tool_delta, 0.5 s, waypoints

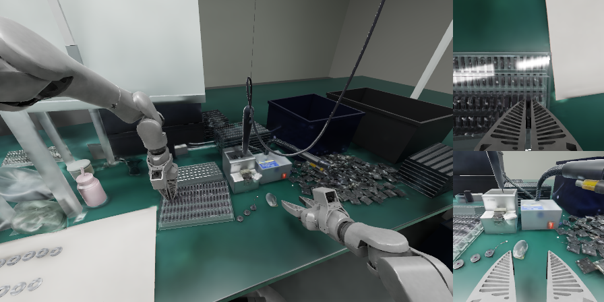R 253 549 482, -22 50 84, 97 0 26, 66. L -235 574 531, -1 100 6, -99 0 -14, 6. Base. Camera 640, 0 55 84, 100 0 0

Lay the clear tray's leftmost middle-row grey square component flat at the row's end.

R500500500500500500502 L496498484501499500495 B500500500
